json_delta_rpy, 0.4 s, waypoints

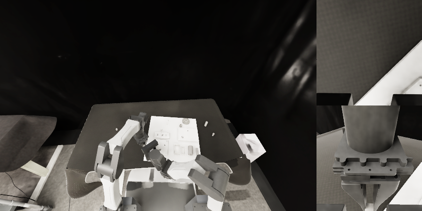R 317 111 70, 79 55 -26, 57 -82 1, 10. L 340 126 74, 10 7 -99, 58 -82 0, 10. Camera -58 20 865, 70 0 -72, -2 -100 -2

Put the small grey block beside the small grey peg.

{"right": {"grip": 0.44}, "left": {"position": {"x": 0.1, "y": 0.5, "z": -0.1}, "rotation": {"roll": 0.2, "pitch": 0.0, "yaw": 0.0}, "grip": 0.00}}
